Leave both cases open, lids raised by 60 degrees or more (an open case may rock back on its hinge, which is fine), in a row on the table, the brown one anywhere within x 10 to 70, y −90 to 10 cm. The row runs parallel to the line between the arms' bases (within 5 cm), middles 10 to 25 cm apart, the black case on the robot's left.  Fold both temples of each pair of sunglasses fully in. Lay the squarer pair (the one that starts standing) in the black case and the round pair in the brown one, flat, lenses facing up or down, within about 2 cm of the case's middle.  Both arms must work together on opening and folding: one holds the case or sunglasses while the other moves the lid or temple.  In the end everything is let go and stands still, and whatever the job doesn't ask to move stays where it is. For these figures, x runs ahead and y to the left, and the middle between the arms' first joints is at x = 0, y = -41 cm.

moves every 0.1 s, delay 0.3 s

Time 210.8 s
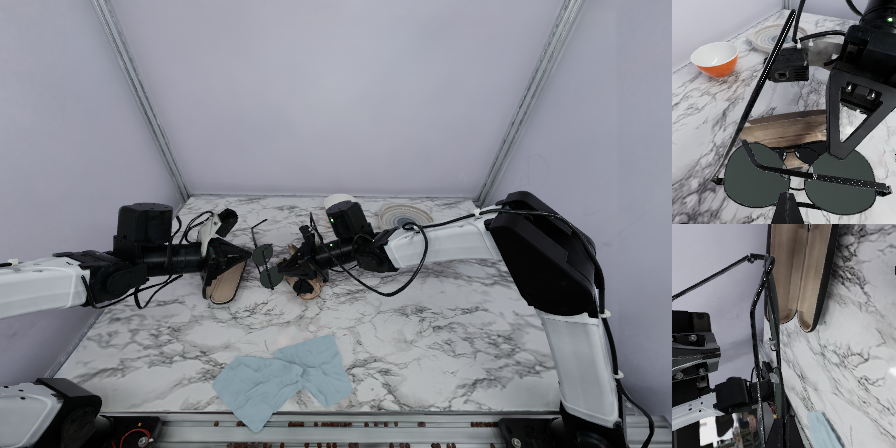C540 R472614344408538497538592513003 L453605348577542548553502415000

L498485524499506499500
L513486522499505499500
L524486522500504498500
L529491508500502498500
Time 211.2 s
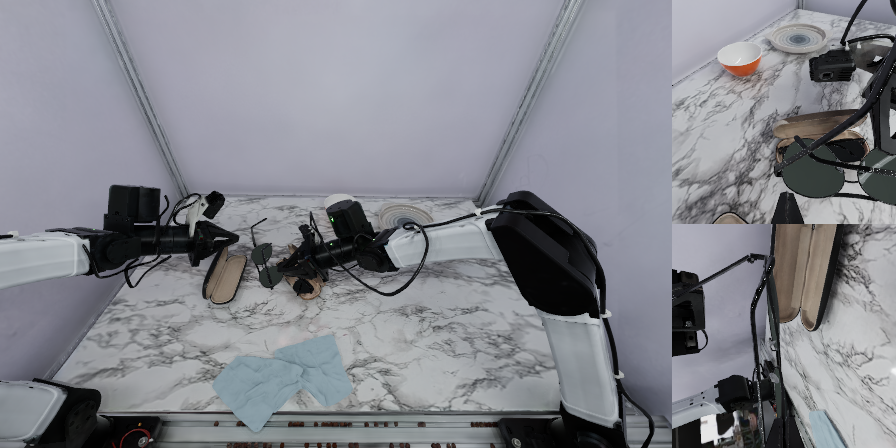C540 R472613343407537496537592513003 L446601357576543549553502415000

L530493499
L524497488
L518502484501497498500
L510504485500497499500
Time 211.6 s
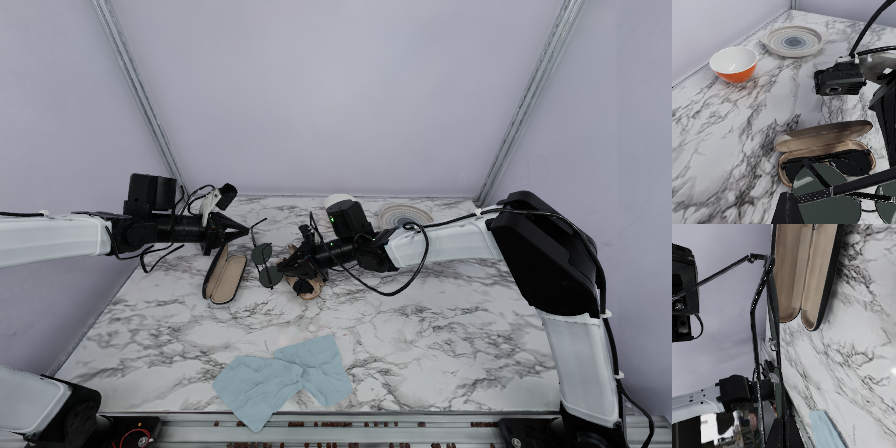C540 R472613343407537496537592513003 L452601362578543544549501413000

L507502489501497498500
L505499494502496498500
L505502493502497498500
L505501494502497498500
